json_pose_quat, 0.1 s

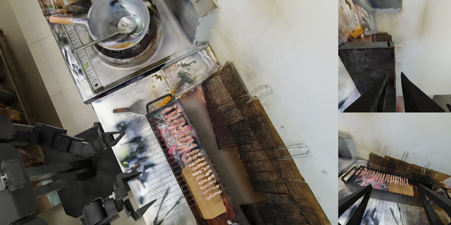R 428 -226 534, 94 -2 -33, 8 -95 29, 99. L 386 17 254, 100 -1 1, -1 -3 100, 29. Camera 561 -148 1289, 7 15 -99, 89 -45 -1
{"right": {"position": [0.428, -0.226, 0.534], "rotation": [0.097, 0.806, 0.120, 0.571], "gripper": 0.099}, "left": {"position": [0.386, 0.017, 0.254], "rotation": [0.495, 0.508, 0.488, 0.509], "gripper": 0.029}}

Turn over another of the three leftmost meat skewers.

{"left": {"position": [0.386, 0.019, 0.255], "gripper": 0.023}}
